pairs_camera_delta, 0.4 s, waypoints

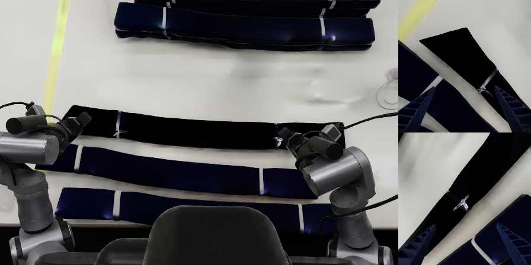R 293 46 864, 5 -18 98, 65 75 10, 103. L -385 -5 878, -4 -18 98, 74 -67 -10, 103. Camera 1003, 0 -24 -97

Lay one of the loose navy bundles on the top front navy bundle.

R: position x=-8 y=+47 z=+12 rotation rx=-11.2 ry=-3.9 rz=+21.6 | L: position x=-22 y=+32 z=+15 rotation rx=-12.3 ry=+4.0 rz=-20.8
